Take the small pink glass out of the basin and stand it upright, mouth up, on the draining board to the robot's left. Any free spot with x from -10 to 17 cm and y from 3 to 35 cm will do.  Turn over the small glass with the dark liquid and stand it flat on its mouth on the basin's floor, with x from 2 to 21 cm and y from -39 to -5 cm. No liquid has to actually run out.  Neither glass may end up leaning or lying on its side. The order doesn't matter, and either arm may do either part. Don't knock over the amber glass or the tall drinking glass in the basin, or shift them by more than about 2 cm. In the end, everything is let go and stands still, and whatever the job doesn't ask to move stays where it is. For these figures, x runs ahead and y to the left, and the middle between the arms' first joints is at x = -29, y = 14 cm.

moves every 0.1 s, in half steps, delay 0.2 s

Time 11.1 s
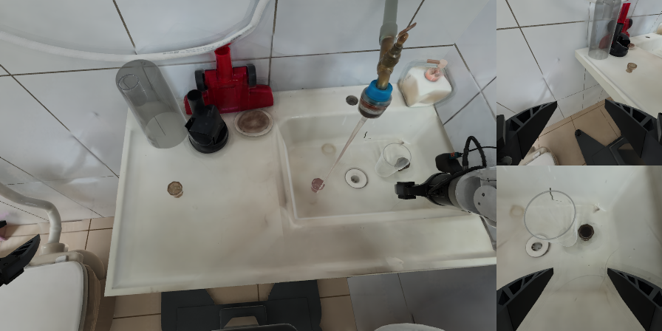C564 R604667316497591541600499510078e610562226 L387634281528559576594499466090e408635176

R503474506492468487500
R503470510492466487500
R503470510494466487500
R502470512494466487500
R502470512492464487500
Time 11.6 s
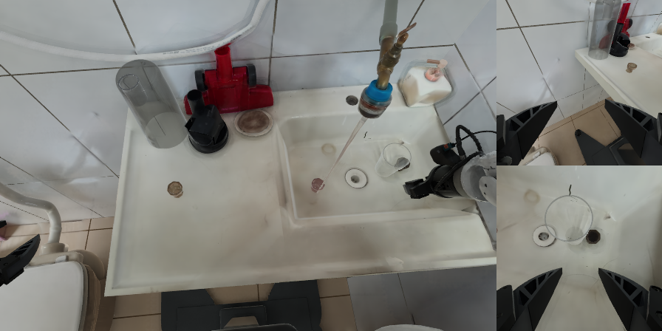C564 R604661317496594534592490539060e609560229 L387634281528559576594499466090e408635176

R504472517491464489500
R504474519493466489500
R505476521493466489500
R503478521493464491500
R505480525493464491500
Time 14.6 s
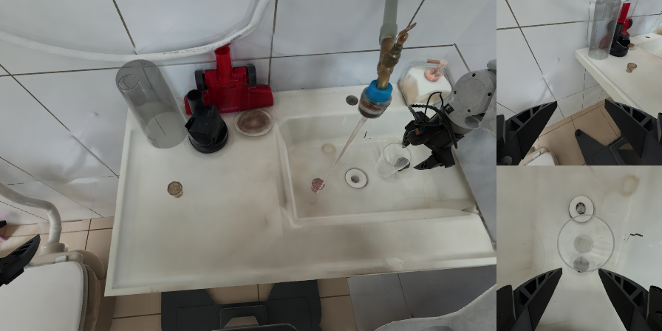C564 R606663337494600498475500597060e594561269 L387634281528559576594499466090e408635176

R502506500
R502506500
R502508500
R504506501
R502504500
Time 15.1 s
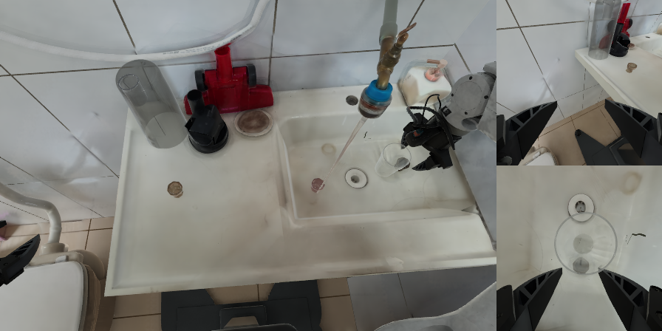C564 R606665337494600499475500597060e594562270 L387634281528559576594499466090e408635176

R502506502
R502508502
R502506500
hold
hold
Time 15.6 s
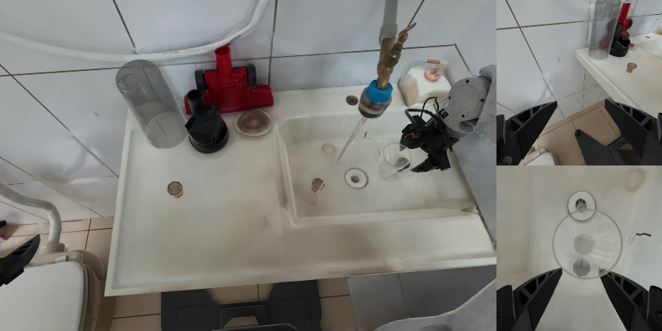C564 R606667337494600498475500597060e594563271 L387634281528559576594499466090e408635176

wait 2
R504510503500498500495
R503520505500496500495
R504526503
R504526503500496498500
R502526502
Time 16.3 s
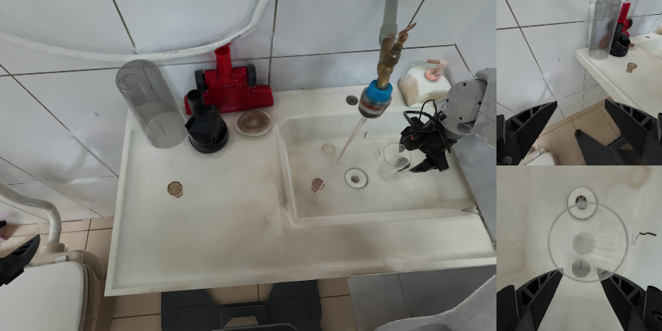C564 R606670338494600498473500596056e594565272 L387634281528559576594499466090e408635176

R500526500
R500520500
R502516500
R502508502500500500494
R500502500500500500494
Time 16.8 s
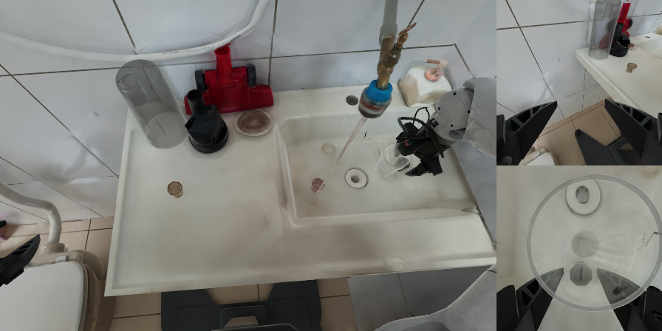C564 R607676338495600499472500596056e593567274 L387634281528559576594500466090e408635176

R500500500500500500487
R500500500500500500487
R500500502500500500487
R500498502500500500487
R500500500500500500487
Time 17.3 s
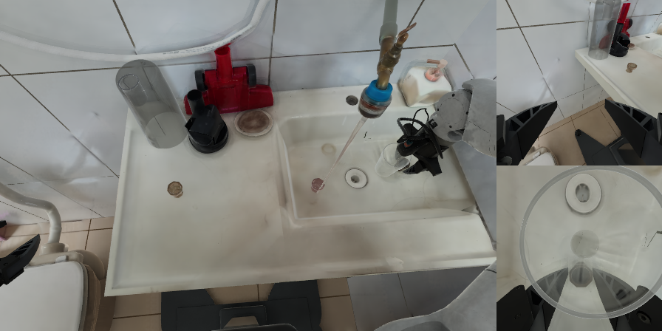C564 R607676338495600498472500596037e593568274 L387634281528559576594500466090e408635176

R500500500500500502487
R500500500500500502494
R500500500500500500494
R502482498500500500494
R506462499500500500504
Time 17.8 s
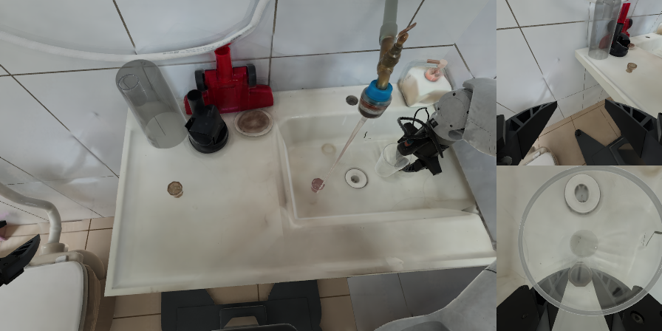C564 R607676338494600499472500596034e593567274 L387634281528559576594500466090e408635176

R510432501
R506414501
R504406503
R502406502
R491408491509498495500
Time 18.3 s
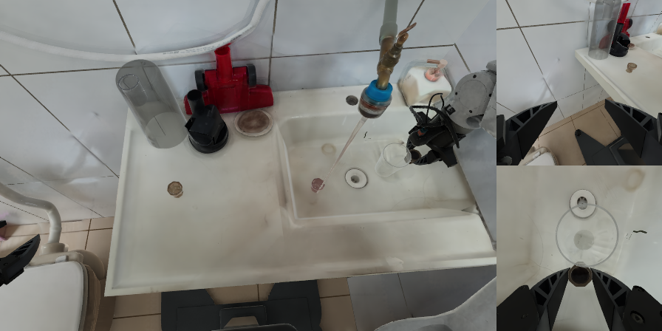C564 R608659338494600498472500596034e594559268 L387634281528559576594500466090e408635176

R482410481515498492500
R471420464515498492500
R466426457515498492500
R476458470509498495500
R491486489
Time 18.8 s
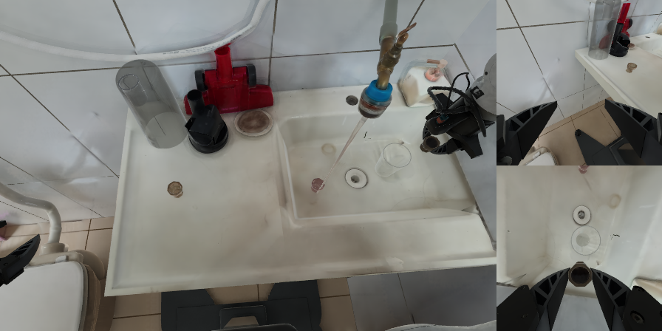C564 R603638332500600509471492595034e594548255 L387634281528559576594500466090e408635176

hold
hold
hold
R493502495499502504500e503500496
R467510477500506516500e508500483
R428518454500512532500e515502462
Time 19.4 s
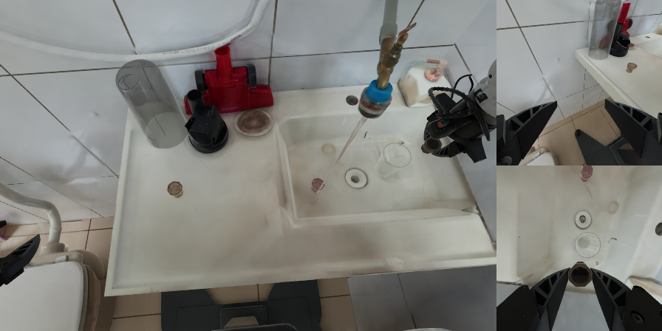C564 R601636330500600510471491595034e595544248 L387634281528559576594500466090e408635176

R392522433497516548500e523506447
R361518421494518558500e527512437
R340508414491520563500e530520431
R324492411489520567500e530526429
R320476411487518567500e529532433
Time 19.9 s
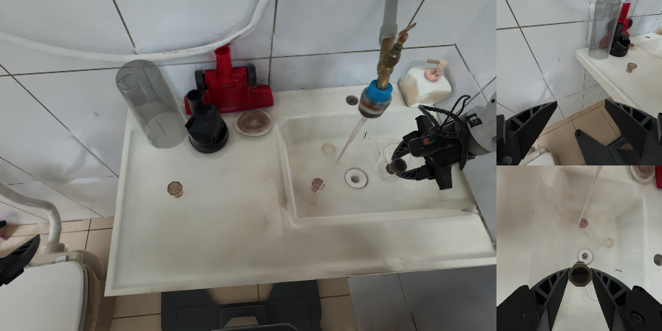C564 R572639314460591510492485599034e600546236 L387634281528559576594500466090e408635176

R332464414485514563500e524534441
R357458424486510555500e520532454
R391462441488506541500e515528468
R434474463491502525500e510518483
R474488486497500510500e505508495
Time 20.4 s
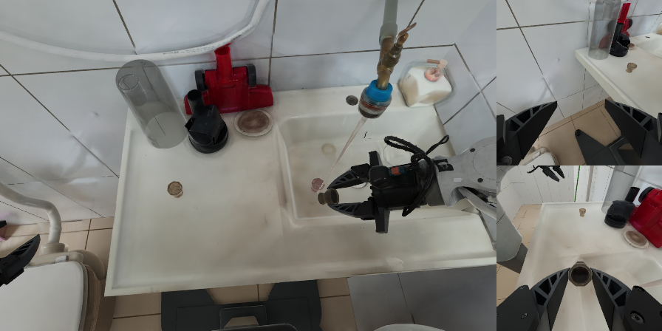C564 R533631295422562509509498600034e605553224 L387634281528559576594500466090e408635176

R494498497
hold
hold
hold
hold
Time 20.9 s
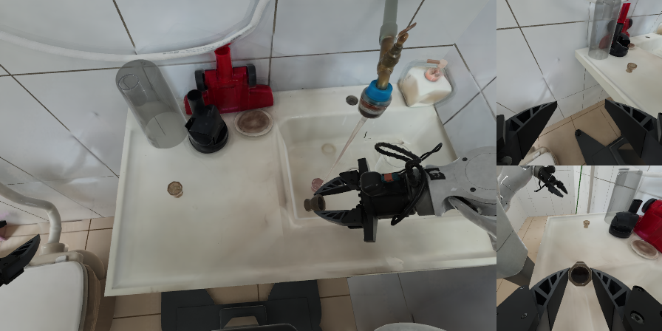C564 R530629293419558508510500600034e606554222 L387634281528559576594500466090e405634176

L502498502499502504500e496496501
L505492509500512514500e482488502
L511484520502524531500e461474507
L519480527502536543500e444460511
L532476535501546553500e431448519
L545476540502556561500e420436527
L561478545501568565500e416424539
L573484542501576565500e416416551
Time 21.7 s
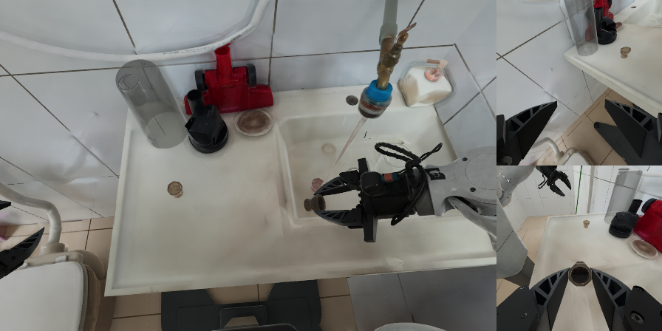C564 R530629293419558508510500600034e606554222 L393628289527568568570535437090e393624181

L588492538503582565500e421412562
L599502530502586563500e432412571
L607514517500590559500e440412583
L608522505499590552500e452416586
L604528492498586546500e466424588
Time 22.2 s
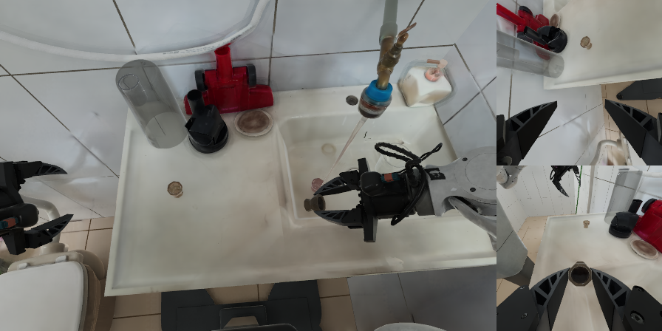C564 R530629293419558508510500600034e606555222 L415626297529582550484555418090e376605195

L595532483497580540500e476432586
L580532477496572532500e485444579
L564530476495560524500e493456568
L547524480496544518500e497470552
L528514486499526510500e500482532
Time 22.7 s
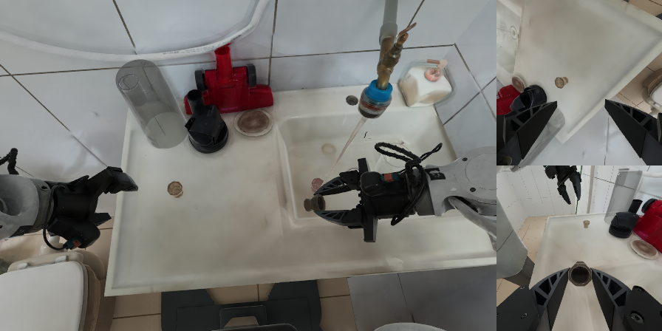C564 R530629293419558508510500600034e606555222 L437633293527592529422539451090e369589213

L513506492499510504500e500492512
L502502498
hold
hold
hold
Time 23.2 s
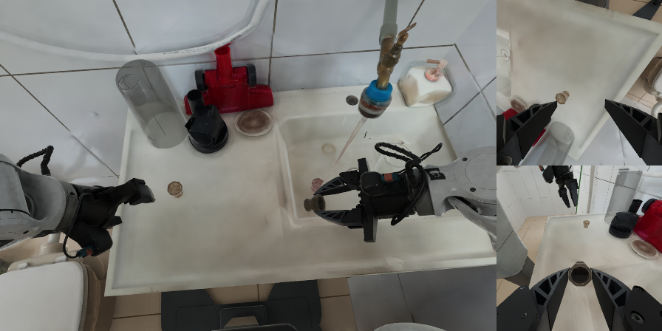C564 R530629293419558508510500600034e606555222 L440635292526593525415535459090e369586220

L508498503500502500500e501496508
L529492512503508496500e501486524
L557486524503516490500e504472547
L583480529502522486500e509458570
L607474533502528484500e518446587
L627472529502532484500e531436601
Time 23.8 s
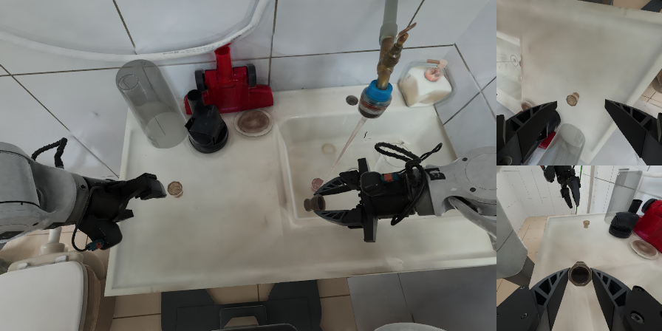C564 R530629293419558508510500600034e606555222 L451632296535591524414541468090e371580228

L640474521500532482500e546430607
L650476512500534482500e560428605
L653478501498532484500e575426603
L653484491496530485500e588428595
L644490481496528487500e596434584
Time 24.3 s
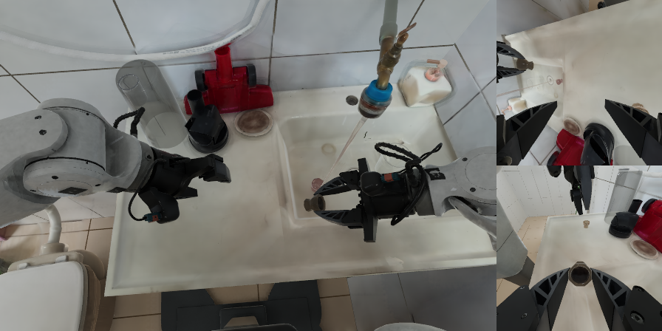C564 R530629293419558508510500600034e606555222 L487625301556582512418557492090e383565251

L631496475495526489500e596444568
L615500473495522489500e592454553
L592506474495516491500e579464539
L568506477497512495500e563474527
L540504485498508498500e538486515
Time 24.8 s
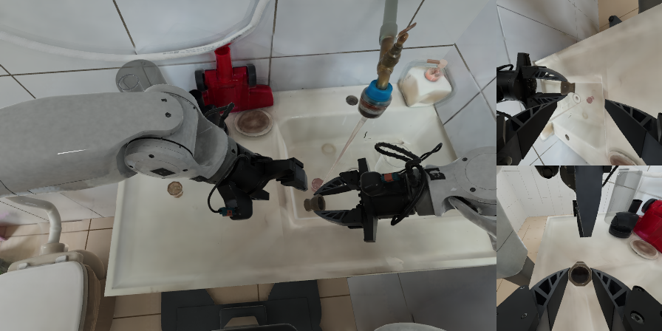C564 R530629293419558508510500600034e606555222 L519623295566575496425566505090e402552267

L517502494e517494506
hold
hold
hold
hold
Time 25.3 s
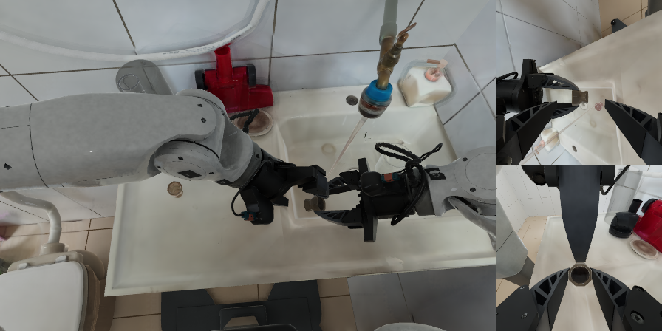C564 R530629293419558508510500600034e606555222 L524624293567574493426567507090e410550271

L508506501500500500494
L514514500500500500494
L512514500500500502487
L510516499500500502487
L512516502500500500487
L512516498500500500487
L508510499500500500488
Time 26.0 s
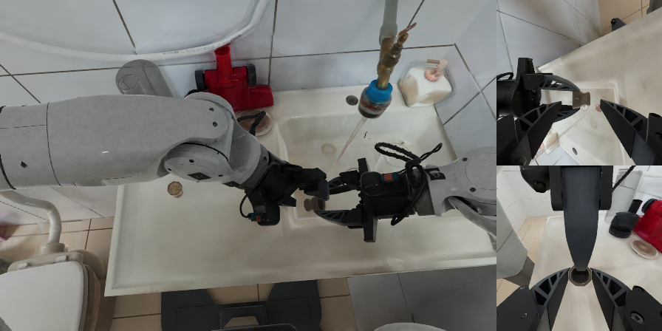C564 R530629293419558508510500600034e606555222 L527626293567574493426567508070e412550272

L506510499500500500493
L508510499
L508512499
L508512499
L506510501
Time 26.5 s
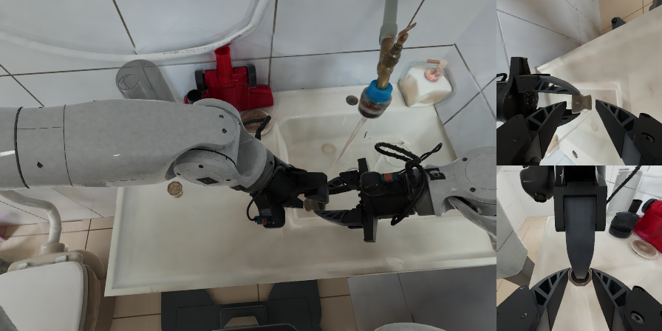C564 R530629293419558508510500600034e606555222 L529629293567574494426567508058e414551274

L506510501
L506508501
L504508499
L504508501
L504508501
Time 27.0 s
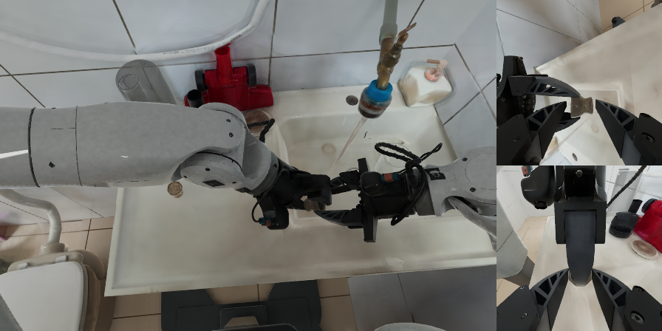C564 R530629293419558508510500600034e606555222 L531630293567574494426567508058e416551275

L504506501
L504506501
L504506501
L504506501
L504508501
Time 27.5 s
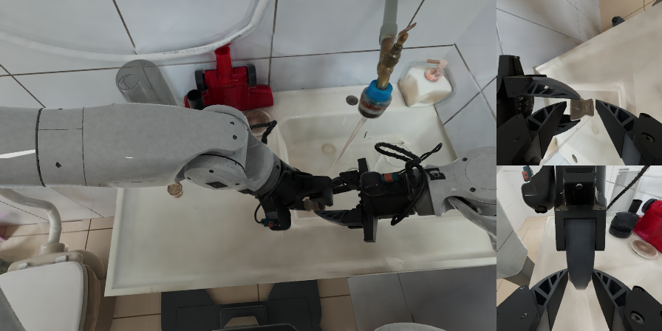C564 R530629293419558508510500600034e606555222 L532631293567574494426567508058e417552276

L504508501
L504506501
L504506501
L504506501
L502506500498500500494
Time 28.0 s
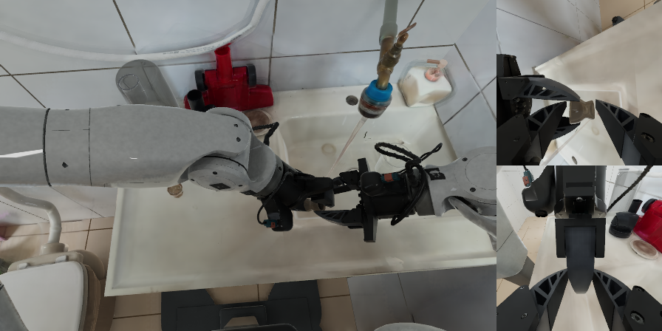C564 R530629293419558508510500600034e606555222 L533632293567574494426567508058e418552277

L502504500498500500494
L500502500500500500487
L500502498500500500487
L500502498500500500487
L500502498500500500487
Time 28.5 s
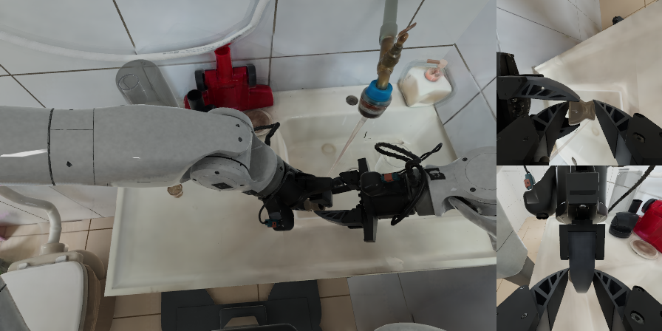C564 R530629293419558508510500600034e606555222 L533633293567574493426567507043e418553277

L500500500500500500487
L500500500500500500487
L500500500500500500487
L500500500500500500494
L500500500500500500494
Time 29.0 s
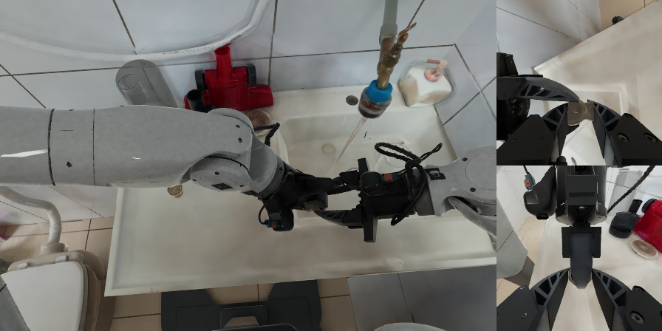C564 R530629293419558508510500600034e606555222 L533633293566574493426567507030e418553277

R500500500500500500536 L500500500500500500494
R500498500500500500536 L500500500500500500504
R500498500500500500525
R500500500500500500506
hold
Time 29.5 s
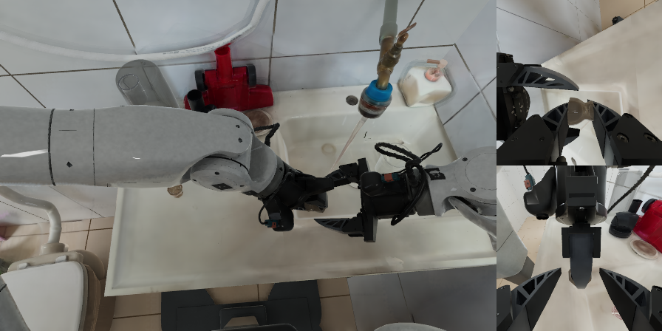C564 R530629293419558508510500600069e606555222 L533633293566574493426567507030e418553277

hold
hold
R500500500500500500520 L500500500531532496500
R500500500500500500520 L500500500559566494500
R500500500499500508512 L498500498567578495500
R500498500500500514500 L500500502570576493500
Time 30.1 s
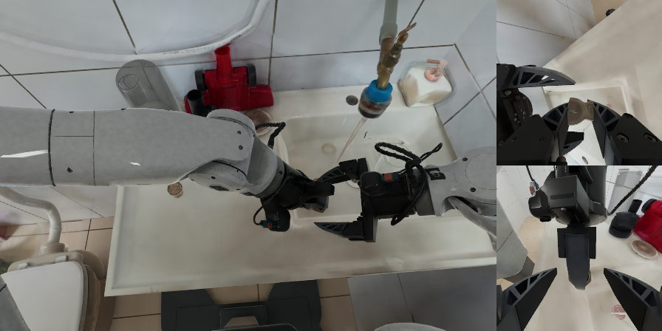C564 R530629293419558508510500600087e606555222 L533633293567574493433563540030e418553277

R500500500501502520500 L500498500568576493500
R500500500503502523500 L499500496567578495500
R502502500501500524500 L498500500568578493500
R502500502500500528500 L500500502568578493500
R502500502501502524500 L497502504570576493500
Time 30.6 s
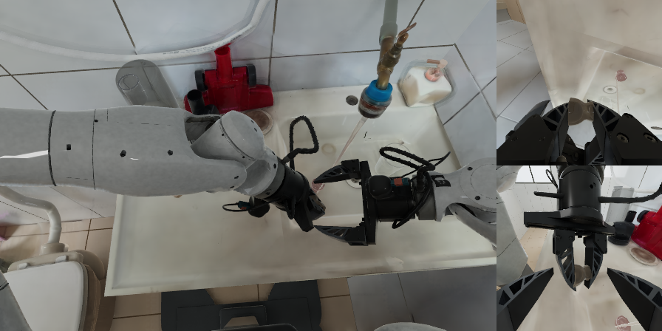C564 R530629293410543508509499600089e608559223 L533633292566574493491517598030e418554278

R502502500501502520500 L497502504570576493500
R500502500500500512500 L496502499569578495500
L496502501571576496500
L495502503571576496500
L495502503569576495500
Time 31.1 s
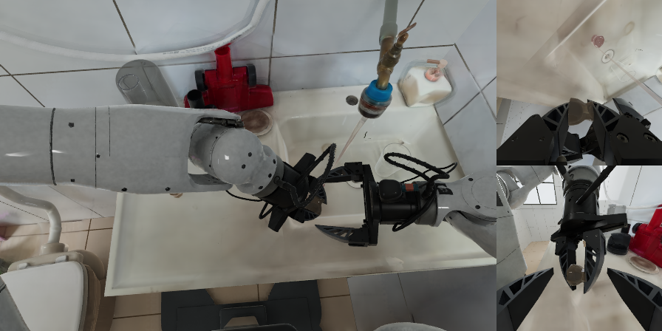C564 R529628293405529509510500600089e610564225 L534633293567574493556455570030e420551276

L497502504569576495500
L497502506572574494500
L499500504541542497500
L498500500508510501500
hold
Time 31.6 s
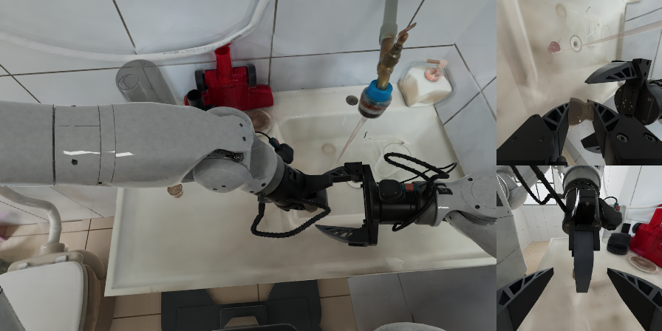C564 R530629293405529509510500600089e611564225 L533633293567574493574433493030e422547274

hold
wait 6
R498502502500500500494
R496502501500500500494
R494502503500500500487
R494504503500500498487
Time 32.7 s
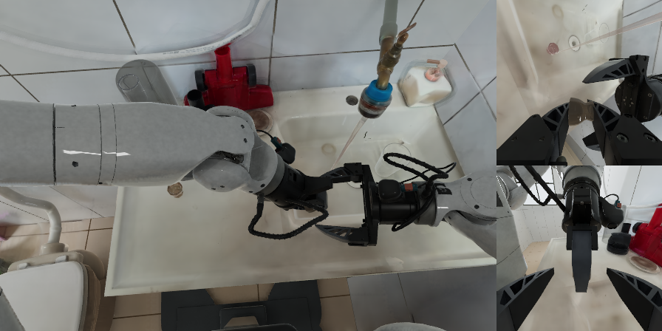C564 R529629293405529509510500600084e611564225 L533633293566574493574433493030e423546274

R494504501500500498487
R492502501502500500487
R492502503502500500487
R494502501500500500487
R498500500500500500487
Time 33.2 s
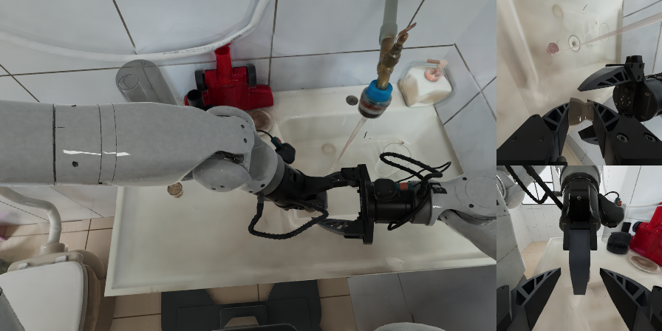C564 R528630294405529510510500599060e611565226 L533633293566574493574433493030e423546274

R498500500500500500487
R498500500502500500487
R500500500502498500487
R500500500500498500487
R500500500500500500487
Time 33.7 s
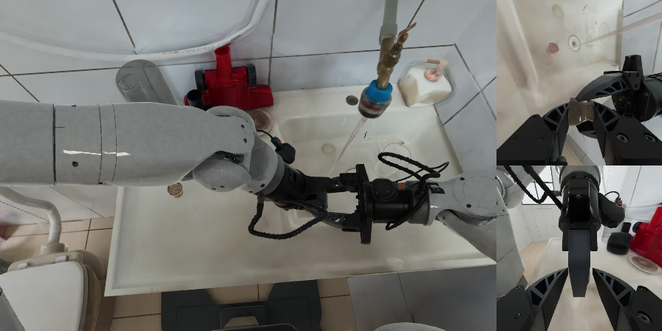C564 R527630294405529509510500600036e611565226 L533633293566574493574433493030e423546274

R500500500500500500487
R500500500500500500487
R500500500500500500494
R500500500500500500494
R500500500500500500494
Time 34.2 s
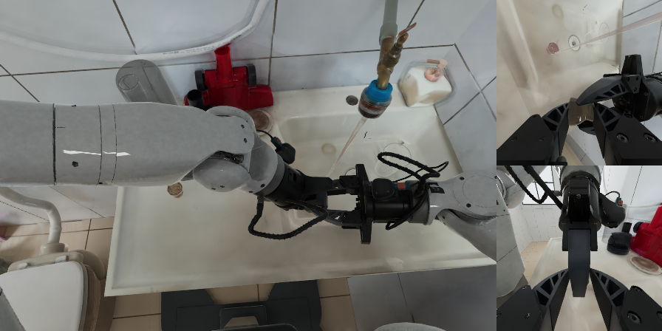C564 R527630294405529509510500600031e611566226 L533633293566574493574433493030e423546274

R500500500500500500504
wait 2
L500500500500500500526
L500500500500500500526
L500500500500500500517
hold
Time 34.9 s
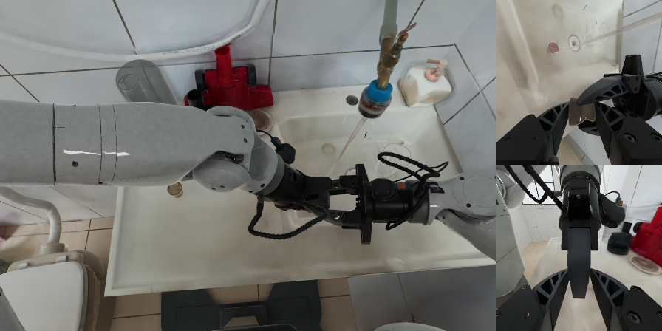C564 R527630294405529509510500600031e611566226 L533633293566574493574433493053e423546274

hold
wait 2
L486486502
L471470504
L451444505
L437428503
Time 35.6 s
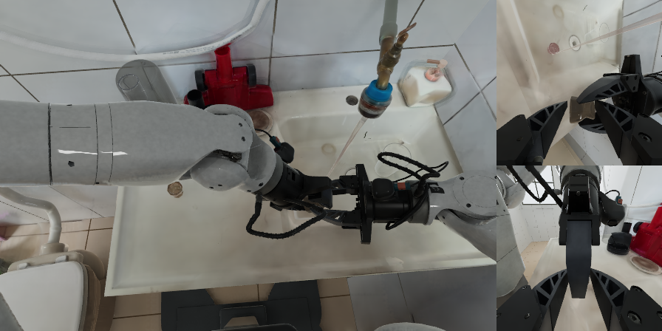C564 R527630294405529509510500600031e611566226 L531631293566575493574433493055e419545271

L431418505
L431418503
L432418499
L430418498
L430418498
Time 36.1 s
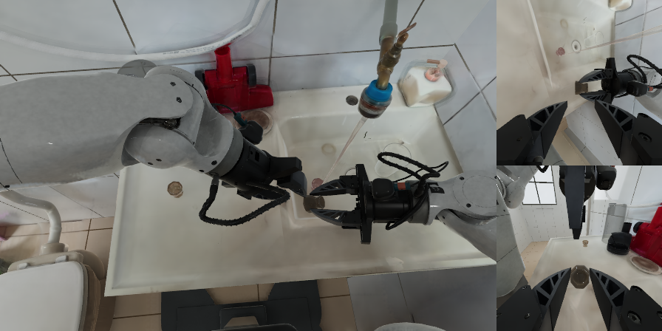C564 R527630294405529509510500600031e611566226 L514613293566575492575434493055e406540258

L432418499
L431416501
L431416501
L431418501
L432418499e463520461
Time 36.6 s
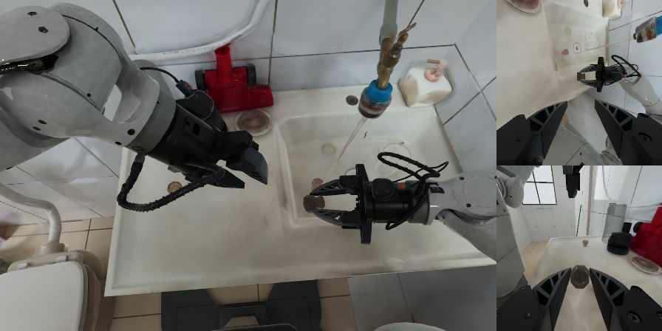C564 R527630294405529509510500600031e611566226 L496593291566575492575434493055e395540244

L462448501e474518480
L492478501
hold
hold
R503504505498502498500e498496500
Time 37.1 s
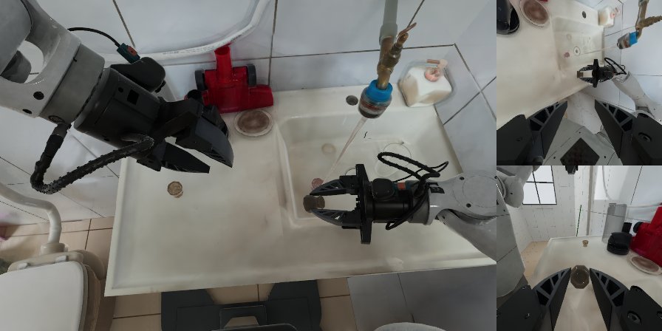C564 R527630294405529509510500600031e611565227 L487583291566575493574434493055e390542238

R516512516497506494500e495488505
R534522533494514487500e490478511
R550534547489520478500e488468516
R563544557487522474500e482462528
R572548566486524470500e476456539
R577554571485526464500e471454549
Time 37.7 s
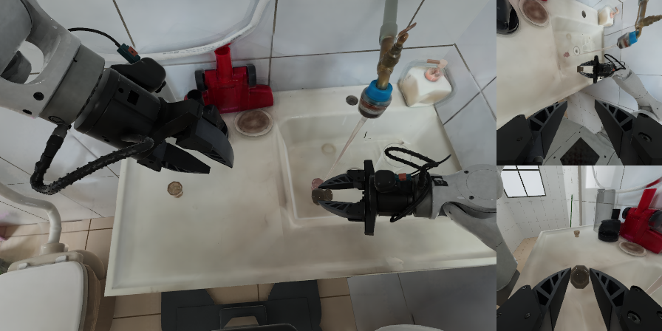C564 R536637303411543518523505597031e608560231 L487583291566575493574433493055e390542238

R577554573487524462500e466456560
R571556574487520460500e462462572
R560558575487518460500e459472581
R544558575491514464500e456482587
R529560569490508466500e453494591
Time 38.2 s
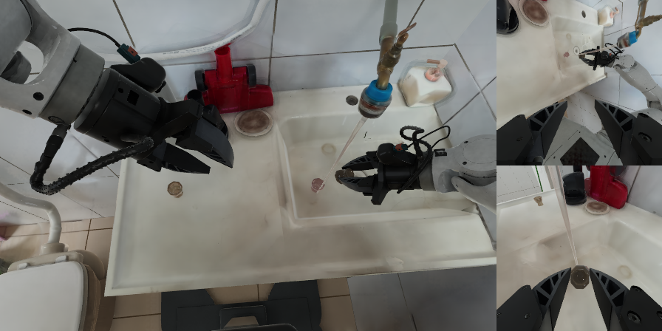C564 R555652321436572527545506589031e600551246 L487583291566575493574433493055e390542238

R512562562490506468500e451504590
R492562557491504475500e454514585
R479562548493500479500e457524579
R473558537494500483500e461526567
R470550528495500489500e467526552
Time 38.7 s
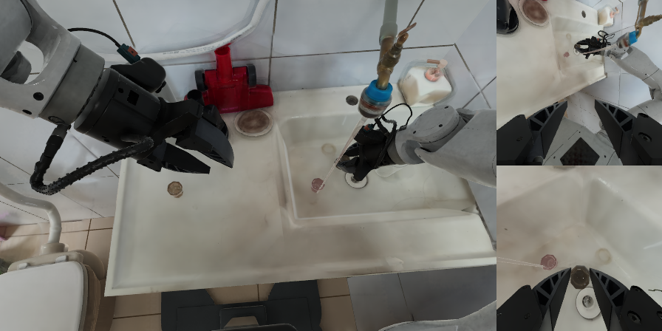C564 R558668336458588524551501586031e590552266 L487583291566575493574433493055e390542238

R473538519497498494500e476522539
R485522510499500496500e485514522
R493508505e495506509
R497502504
hold
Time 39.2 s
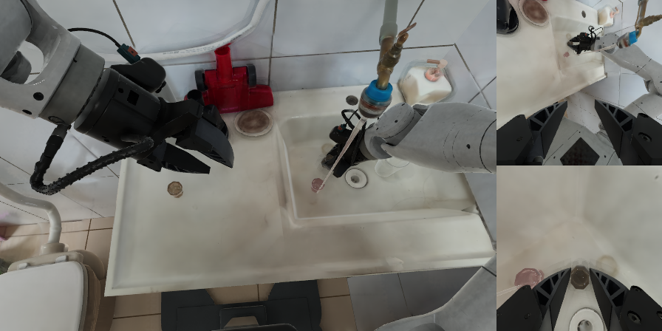C564 R553676340464591522551500586031e584556276 L487583291566575493574433493055e390542238

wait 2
R500502502
R500506500
R500506500
R500506502
R500506502
